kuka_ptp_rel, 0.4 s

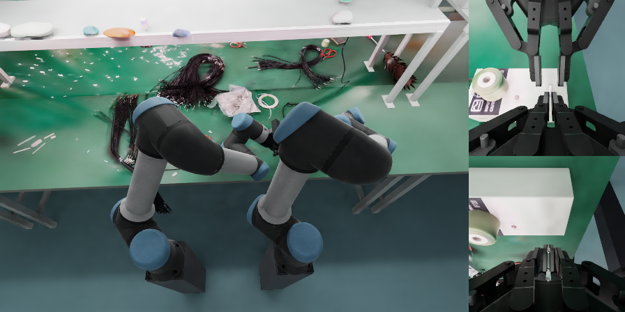R joints -224 -79 118 -95 -58 38, 436 -306 121, 3 71 -70, -100 3 0, 21. L joints -232 -57 111 -181 -117 31, 437 -266 104, -2 -70 -71, -100 3 0, 4. Camera -182 -23 1049, 53 -1 -85, -4 -100 -1

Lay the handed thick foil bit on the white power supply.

R: PTP_REL {A1 0.24, A2 0.04, A3 0.45, A4 -0.61, A5 0.13, A6 0.23}
L: GRIP(0.3)
